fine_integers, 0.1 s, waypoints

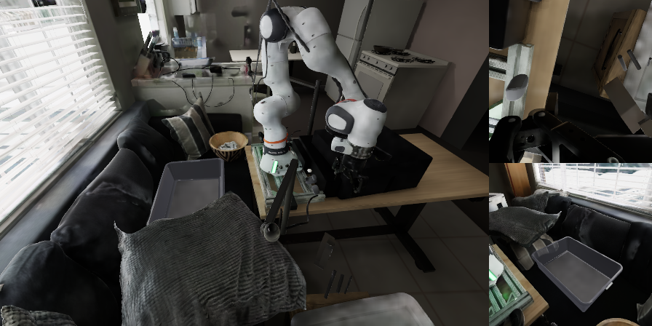R -198 358 477, 1 -1 -100, -26 97 -1, 87. Camera 253 974 1078, -8 -80 -59, -99 10 0
-19827,35773,47709,-4143,31097,-221,8704

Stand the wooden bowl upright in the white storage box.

-17011,30865,54412,-3863,31148,49,8735
